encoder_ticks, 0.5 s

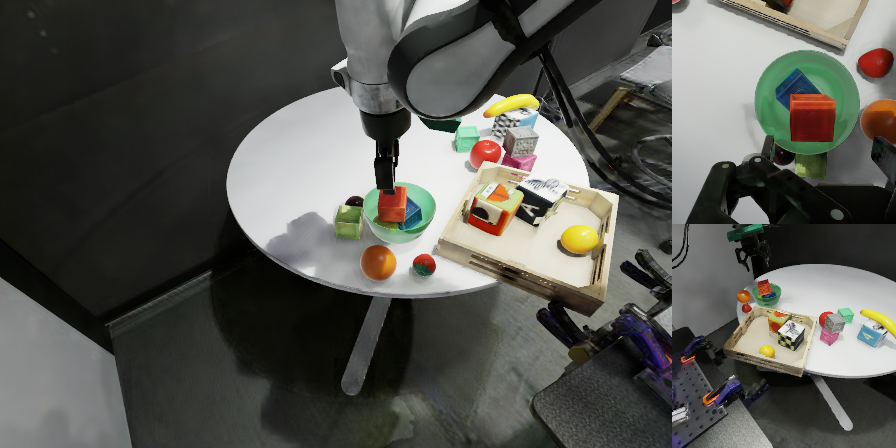R joints 22 26 7 -109 -23 133 -7, 578 257 186, 11 -20 -97, -77 61 -21, 88. Camera 180 537 559, 65 -26 -72, -45 -89 -8
2295,2340,2122,812,1792,3563,1970,88

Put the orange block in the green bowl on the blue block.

2294,2345,2124,820,1791,3561,1971,88
